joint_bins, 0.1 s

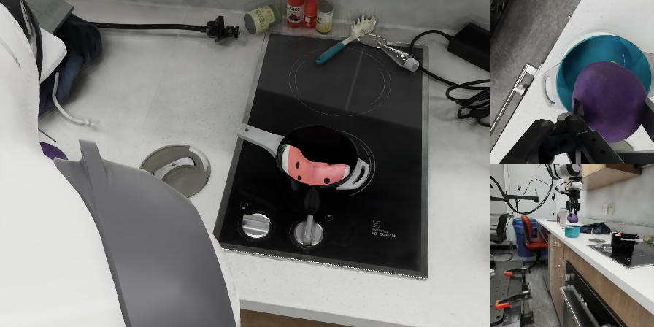R joints 20 15 11 -103 -4 117 91, 538 319 150, -1 0 -100, 84 54 -1, 52. Camera 70 -61 755, 63 14 -76, 18 -98 -3

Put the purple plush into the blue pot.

128 131 128 125 127 134 129 36
